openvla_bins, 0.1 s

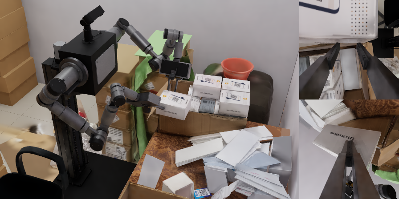R 62 44 1804, 70 31 65, -69 5 72, 0. L 116 -35 1924, -15 96 22, -93 -21 29, 31. Camera 1331, 0 -83 -56

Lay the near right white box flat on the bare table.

125 130 125 128 129 128 0 125 131 125 127 129 130 85
